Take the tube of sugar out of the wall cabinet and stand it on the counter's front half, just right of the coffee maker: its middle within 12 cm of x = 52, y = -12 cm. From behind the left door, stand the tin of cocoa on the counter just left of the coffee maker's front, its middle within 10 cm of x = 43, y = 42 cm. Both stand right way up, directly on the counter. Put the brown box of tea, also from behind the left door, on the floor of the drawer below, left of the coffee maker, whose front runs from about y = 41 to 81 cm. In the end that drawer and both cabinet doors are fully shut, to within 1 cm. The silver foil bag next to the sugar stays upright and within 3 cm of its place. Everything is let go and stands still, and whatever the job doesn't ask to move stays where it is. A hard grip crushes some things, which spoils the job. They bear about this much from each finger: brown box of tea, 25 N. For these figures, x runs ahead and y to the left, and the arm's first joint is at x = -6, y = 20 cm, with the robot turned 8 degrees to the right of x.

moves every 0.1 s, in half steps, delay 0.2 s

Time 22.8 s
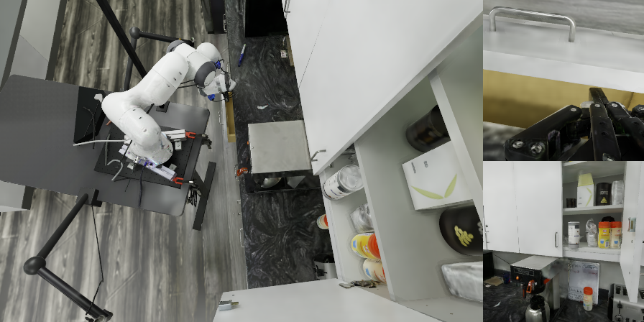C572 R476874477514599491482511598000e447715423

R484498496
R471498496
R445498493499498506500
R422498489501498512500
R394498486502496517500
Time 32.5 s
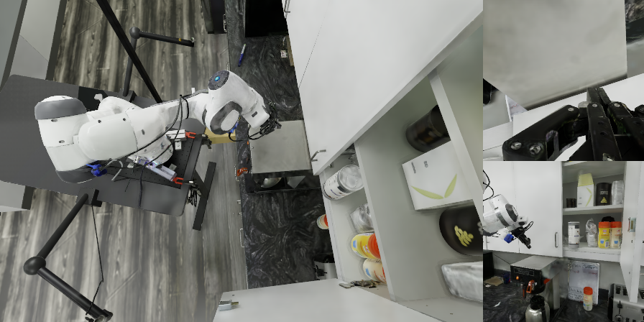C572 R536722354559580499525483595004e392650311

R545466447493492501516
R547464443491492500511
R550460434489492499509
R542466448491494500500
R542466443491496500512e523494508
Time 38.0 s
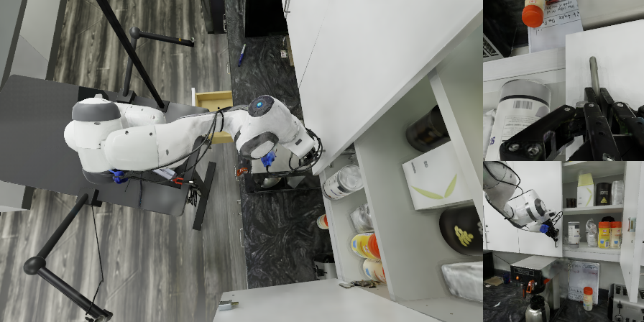C572 R563712322560579489519499598009e407651311

R405498503498516499491
R405498508498516499491
R405498512496516498491
R404498514496516498491
R429498509496512498491
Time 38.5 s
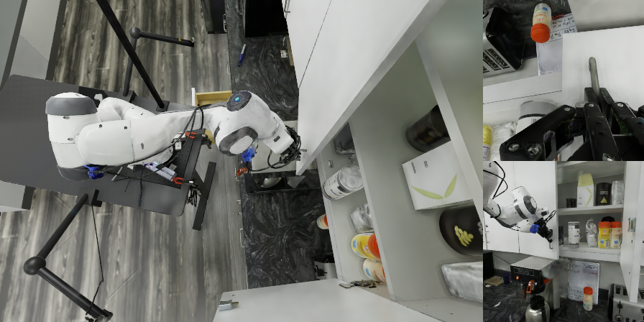C572 R546712324559580486525499597009e393649313

R429498514499510497491
R427498517499512497491
R415498522499514497491e419514506
R433498518499512497491e437512507
R430498524499510497491
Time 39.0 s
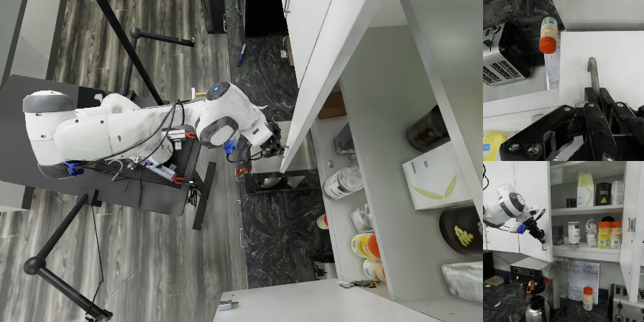C572 R531712328558580482531499595009e380649314

R428498527499512497491
R418498533499512497491
R437498525499510497491
R435498533501510498491
R432498538501512498491
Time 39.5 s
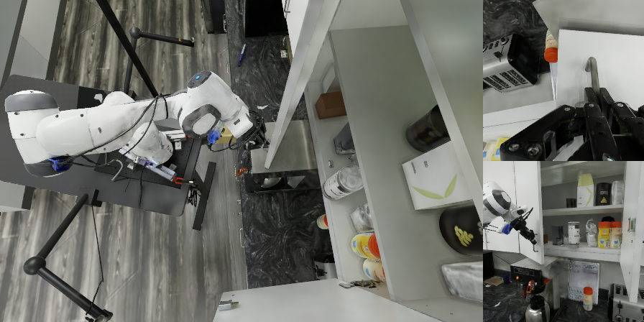C572 R519712334557579479535500594009e368652316

R423500545501512498491e439528508
R440500536501510498491
R439500542503510499491
R438500548503512499491
R430500558503512499491
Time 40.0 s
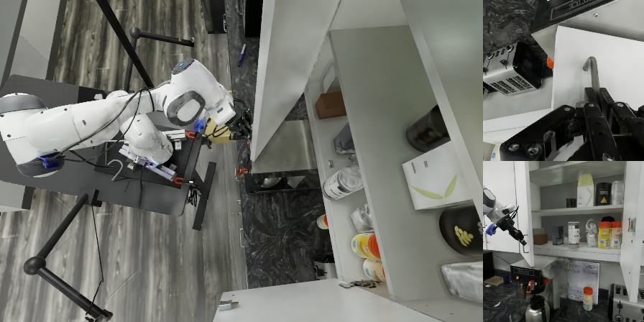C572 R508712342557579476538500593009e359656317

R447500544503510499491
R447500551503508499491
R447500556503510499491
R442500566503510499491
R454500552503510499491
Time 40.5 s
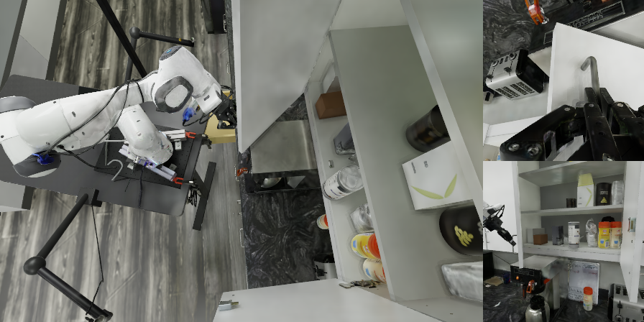C572 R498712352556579474541500591009e353660317

R457500559503508499491
R456500565503508499491
R454500573502508501491
R461500563502508501491
R469500558502508501491
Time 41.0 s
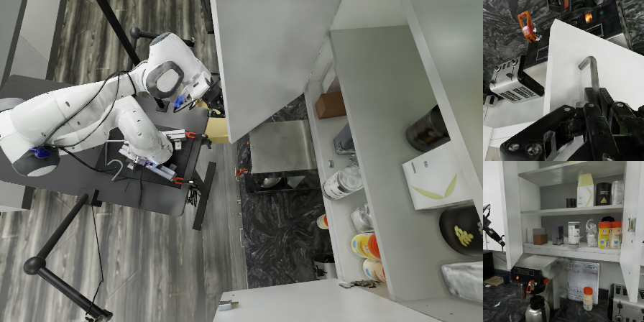C572 R489712363555579472544500590009e351661318

R477500551504508500491
R481500544504508502491
R484500542502506501491
R487502536501506503491
R490502531501506503491
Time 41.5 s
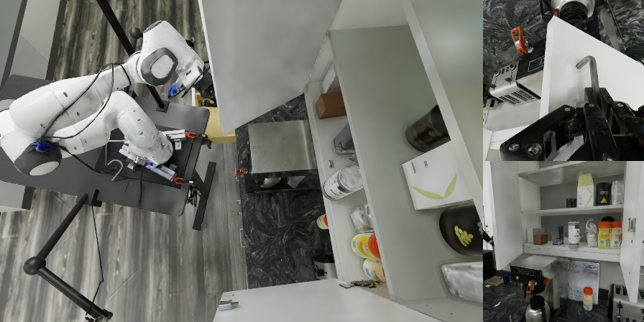C572 R484712372556578472545499589009e353660317

R492502527501506503491
R493502526501508503491
R492502527503508504491
R492502527502508505491e535476498
R495502522502506505491e536478497
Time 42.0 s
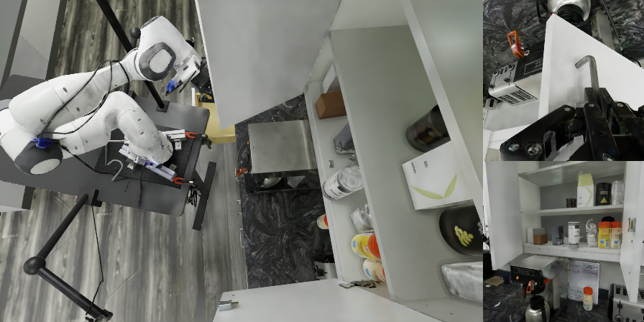C572 R482712376556578472546499589009e354659317

R497502519502506505491
R498502512500506504491
R500502509501506503491
R500502509501506503491
R501502507501506503491
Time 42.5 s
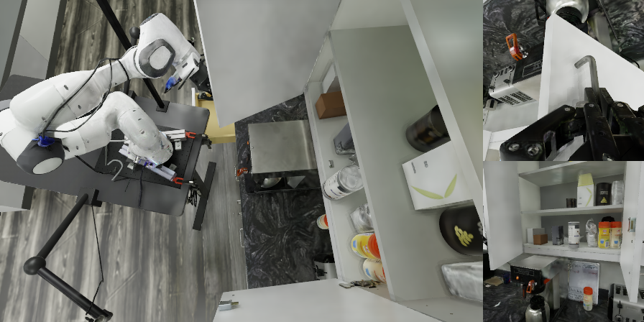C572 R482712378556578472546499589009e355658317

R501502507501506503491
R502502505501504503491
hold
R505502498
R505502498
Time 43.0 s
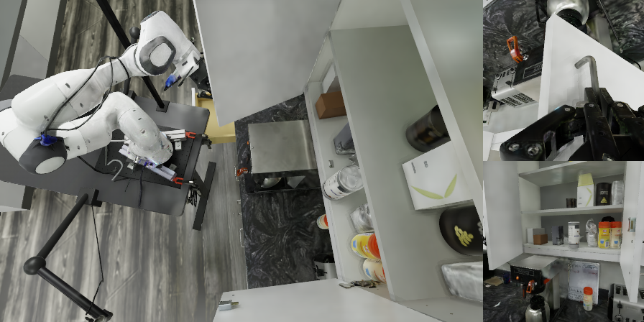C572 R481712379554579471548500588009e357657317

R505502498
R505502498
R505502498
R505502498
R505502498
R505502498
R504502500502500501526
R504502500500500500526
R504502500500500500526
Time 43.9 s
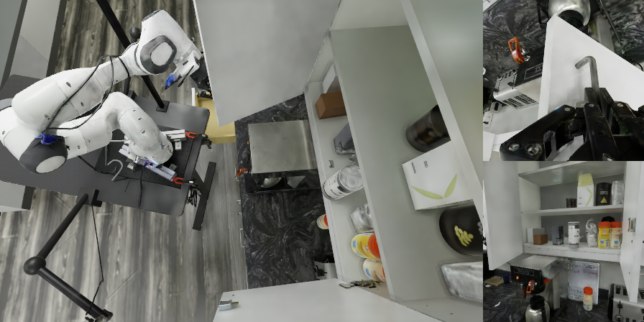C572 R481712379554579470548500588009e358656317

R502502501500500500517
R500500500501498498508
hold
hold
hold
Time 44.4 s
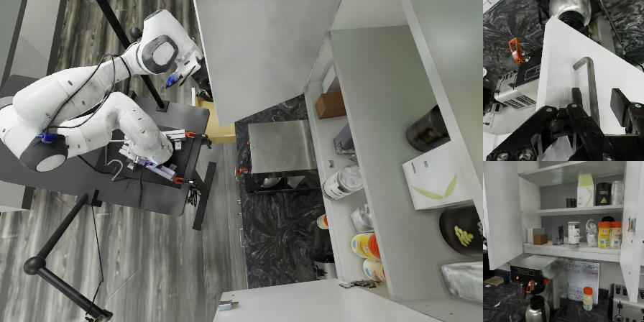C572 R482712379553579470549500587035e359656318

hold
hold
hold
R496502498
R498504499
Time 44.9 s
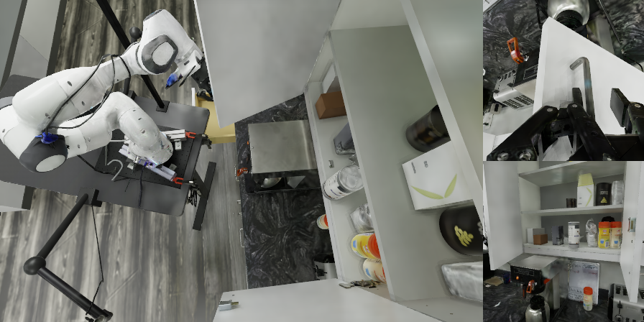C572 R482712379554579471549499587035e358656318

hold
hold
hold
hold
hold
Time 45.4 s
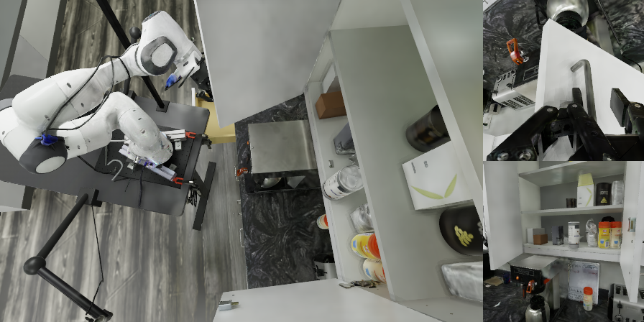C572 R482712379554579471548499588035e357658317

R481486510
R462474520
R437460520498500504500
R415454515500500509500
R415458481500500516500
R422464451500500521500
R431472426500498525500
R445482438502498522500
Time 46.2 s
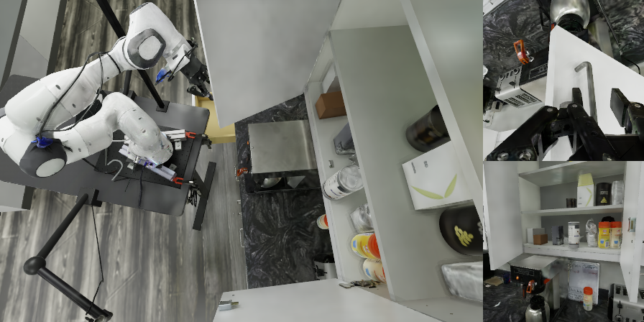C572 R472706379553580470548501588035e354663313

R450488432503498524500
R451490426503498524500
R448488415501498528500
R455488432503498524500
R461486429501496523500
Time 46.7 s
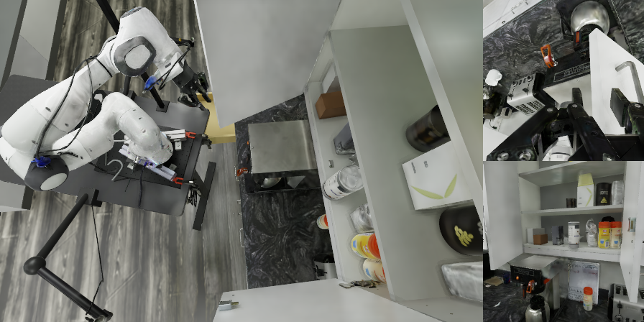C572 R466703365544584470546507588035e350673307

R464486424501496523500
R466484411498496524500e478530499
R473484424498496520500e481522501
R485484419496494516500
R495484413494492515500
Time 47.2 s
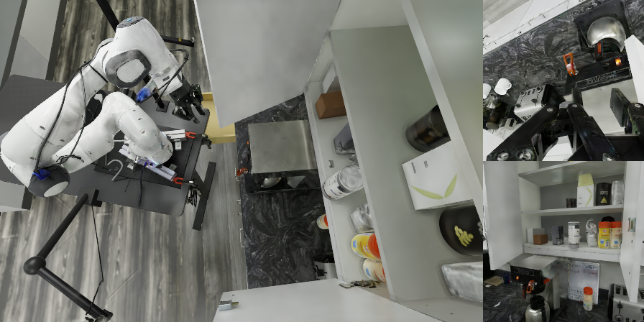C572 R462701351536589472542512590035e346680305

R504484404493492517500
R502486424494494515500
R521486432494490511500e506494497
R537486436493488505500e511488497
R555488432492486502500
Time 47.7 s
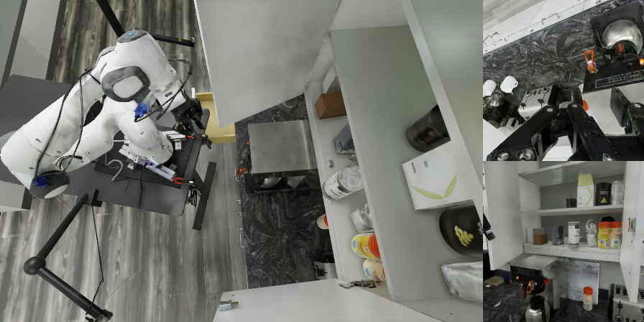C572 R464699337533590471537517592035e344683305

R548490449495488502500
R563492463495486497500
R578492474495484493500
R594492478494482490500
R580496486497486494500e534468491
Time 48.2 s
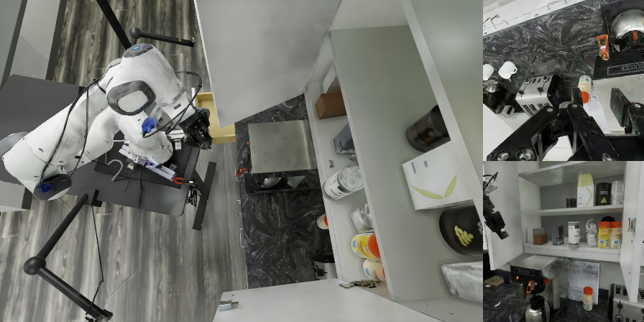C572 R473698327539587470529520594035e346683304

R584496495497486494500e540464490
R590496501497486489500
R602494501496484486500
R585498503496488491500
R587500506499488490500
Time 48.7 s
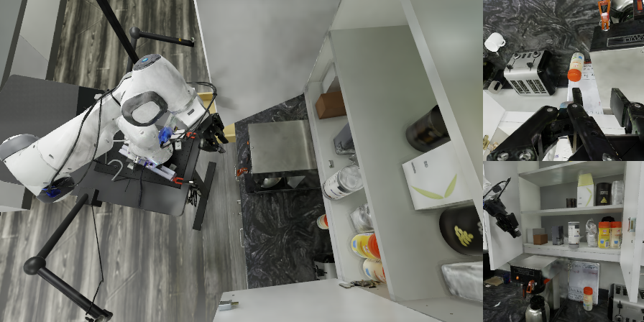C572 R490698325551582473521519596035e350682301

R594498507498486487500
R606498510500486484500e555462487
R587498508499488488500e550462491
R589500507499490488500
R596498507499490488500
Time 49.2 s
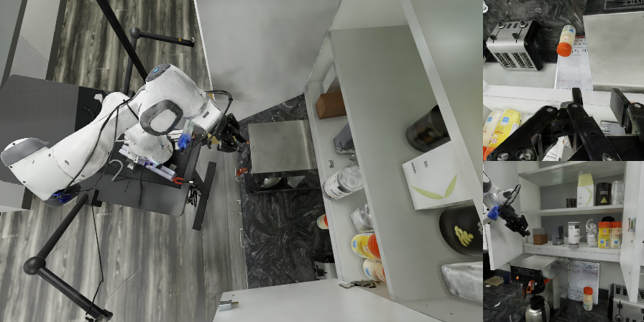C572 R504699327562575478513518598035e357680297

R609500509500488484500
R591500508501490489500
R595502510502490488507
R599498510503490486507
R611500510505490482506e580466486
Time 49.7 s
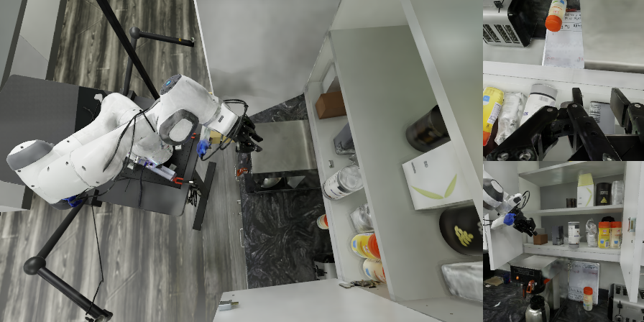C572 R519699328571569484505517598039e364678294

R593502509505494487500e570466492
R597502509507494488507
R602498509508494486507
R614498512509494482506
R597500509508496486500
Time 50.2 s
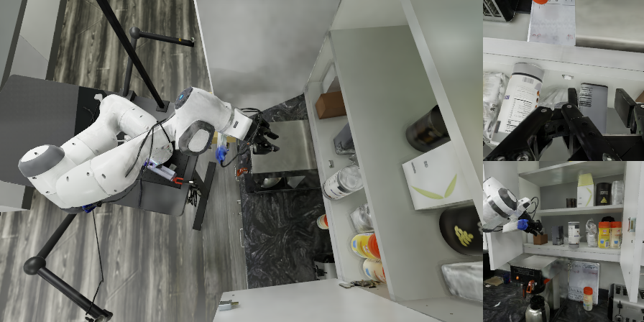C572 R532699330578562492499515599049e373678291

R600500513509496487513
R604498513510494485513
R609496513511494483513
R597498509512496486506
R589498512513496489526
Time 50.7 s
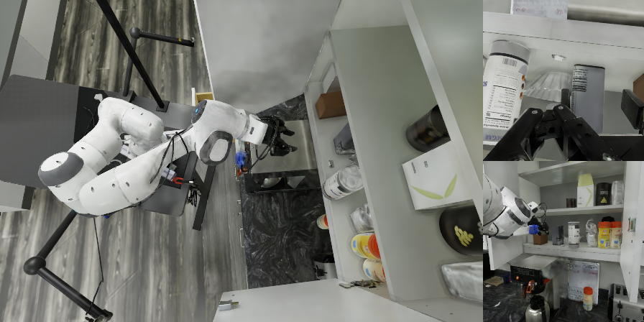C572 R547700332585553500493511599062e386679287

R578494511515498490526e574500497
R572492509514498491524e566504499
R564492507514500491515
R557494508511500492506
R550494509510500494500
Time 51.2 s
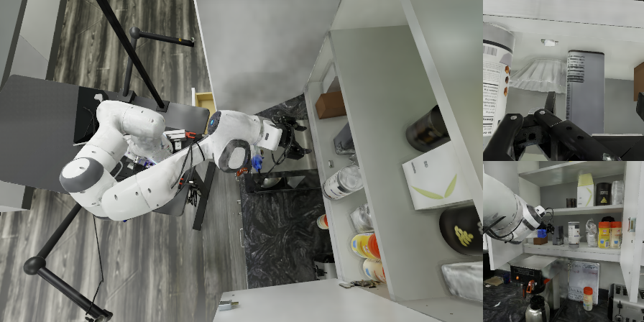C572 R558701333588548507489506599088e396682286

R544494508511500497500
R541494508511500497500
R539494507509500496500
R541494508509500496500
R535496507509500496500
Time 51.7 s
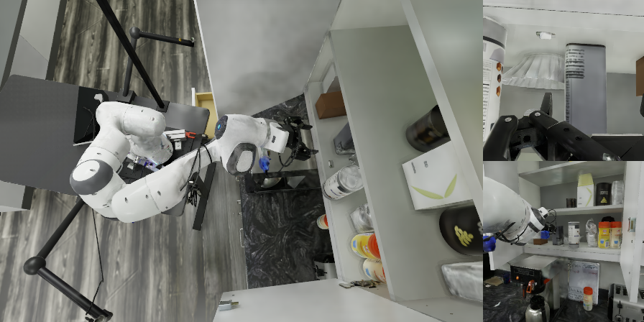C572 R563701334589545510488503599087e401683285

R530494507508502498500
R524494506508502498500
R522494505505502498500
R520494504505502498500
R519494506505504498500
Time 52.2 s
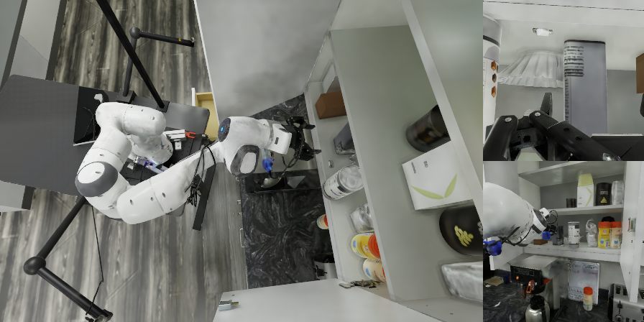C572 R565701334589544511487502599087e404685285

R518496505
R513498505
R506500501
hold
R497500496
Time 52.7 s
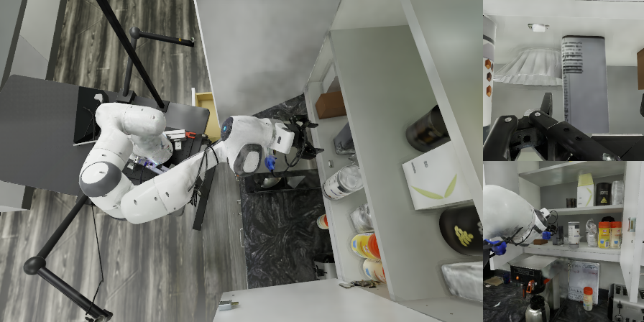C572 R568701335590543511488499599087e406685285

R497500496
R496500498
R496500498
R496500498
R496500498
R496502498
R496500498
R496502498
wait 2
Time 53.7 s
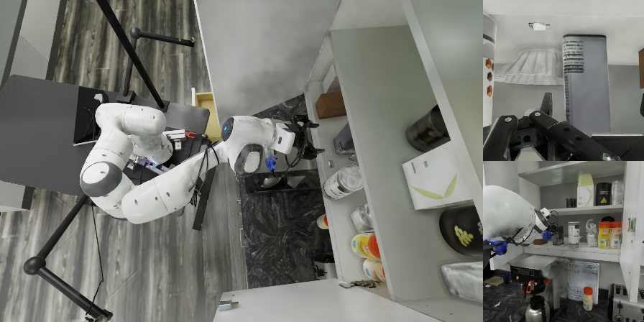C572 R568701334590543511489499599087e406685285

R496502503
hold
hold
hold
hold
hold
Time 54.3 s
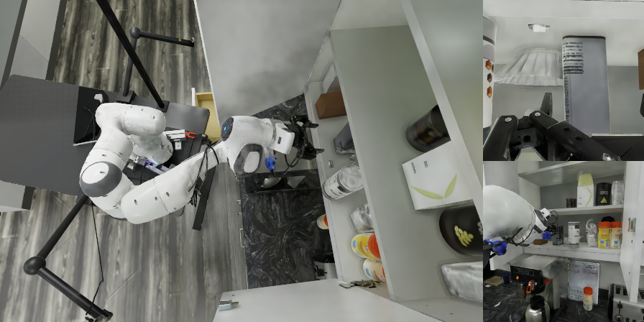C572 R568701335590543511488500599087e407685285

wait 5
R529500504
R558502511
R585504516500504500500
R603508519
R609510518
R604510513
R578508503
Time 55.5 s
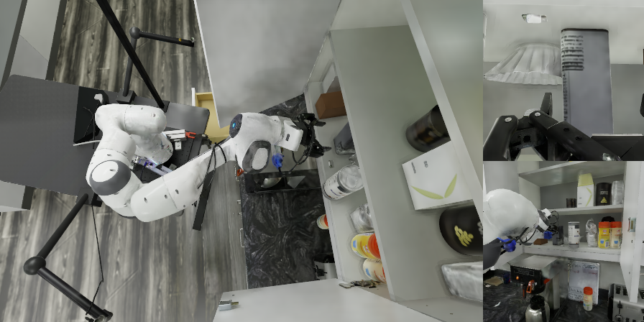C572 R577701338590543510489500599087e415685287

R569508499
R560510494
R557512495
R548514496
R543516500
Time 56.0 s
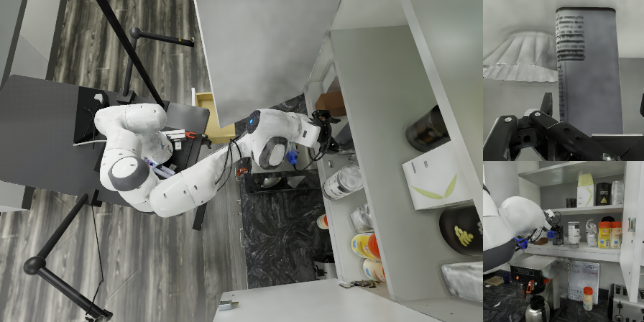C572 R588700338590542509491499600087e425686290

R540518501
R538518500
R538520500
R538520502
R539522503
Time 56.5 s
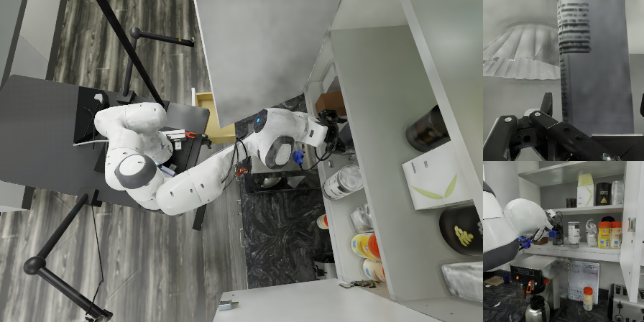C572 R593699338590542508492498600087e430687292

R535522503
R529524504
R523524503498496504500
R519524503500496504500
R517524502500496504500
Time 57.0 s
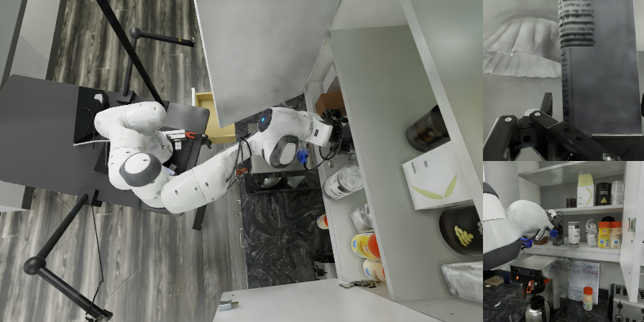C572 R596699339591542508492499600087e432687293

R515526501499496506500
R513524505500496504500
R511516506
R507508504
hold
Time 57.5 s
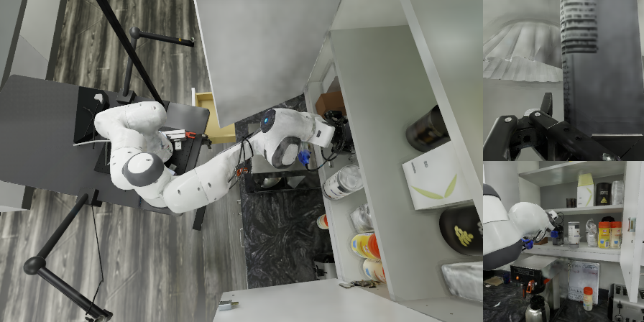C572 R598702339590543509491499600087e434688293

hold
R496496498
R496496500
R496496500
R496496500
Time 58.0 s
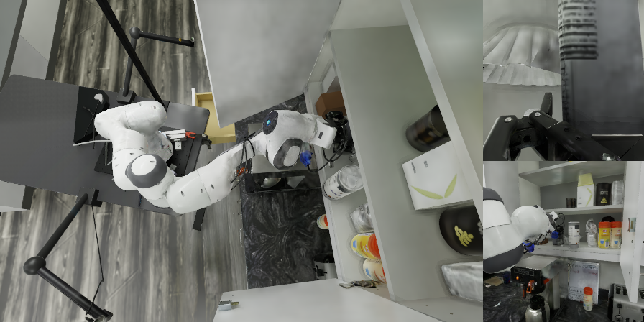C572 R598702339590543509490499600087e435690293

R496496500
R496496500
R496496500
R496498500
R496500500
R496502498
R496502500497500501460
R496502500499500502460
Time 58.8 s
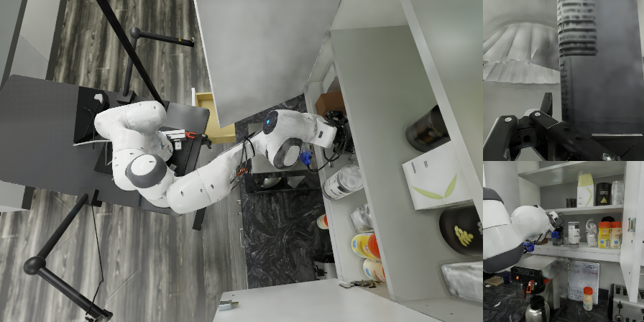C572 R598702339590543509490499600087e435690293

R497500501497500501460
R498500499497500501460
R498500499500500500460
R498500499500500500460
R499500497500500500460
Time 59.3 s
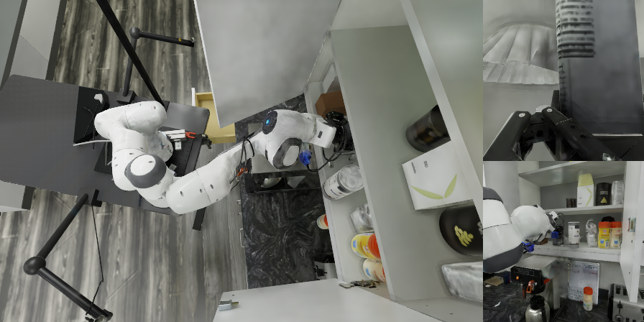C572 R598702339590543509490499600072e434689293

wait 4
R498494499
R496486500
R494480499
R493474501
R495474502
R498474504
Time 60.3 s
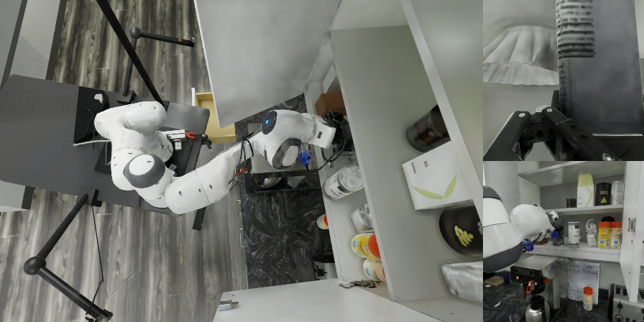C572 R597702338589544509490499600072e434689293

R500476504
R502478505
R503478504
R503478504
R503482504
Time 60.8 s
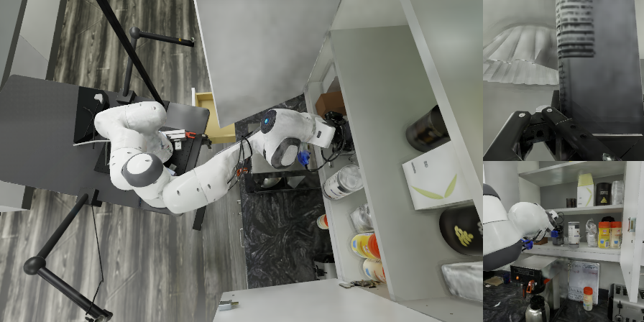C572 R596701338589545509491499600072e433688293

R504488502
R503494499
R504498497
R504500497
R504500497
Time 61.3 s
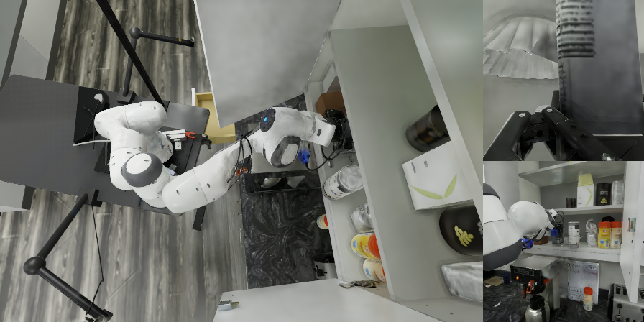C572 R596699339590544509490499600072e433687293

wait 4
R503502504
R503502504
R503502504
R475494500
R449488498
R419486495
R396486491
R394494490
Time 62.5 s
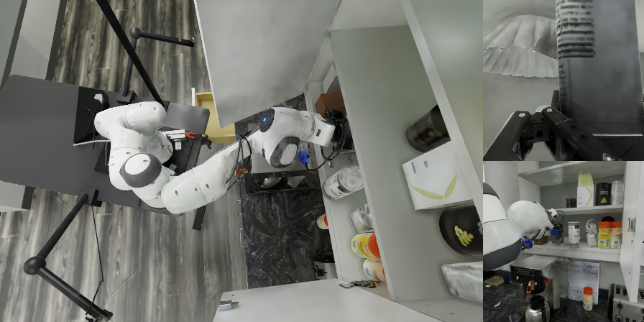C572 R593697338590543510490499599072e429687291

R388500492
R388504497
R394504502
R391504500
R388504501503504504490
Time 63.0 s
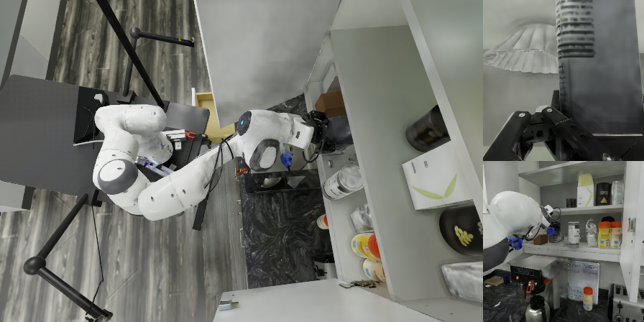C572 R575694335590542510488500599072e413685286

R394504499503504504490
R392504498503506504490
R390504497503508504490
R393504497503508504490
R393500488502514505490
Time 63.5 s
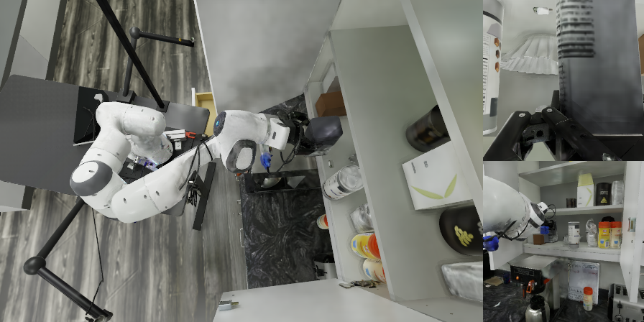C572 R560692334590542509489501599072e398683285

R393498479501520507490
R393494474501526507490
R415498481502522505490
R415500481502524505490
R414502479502528508490
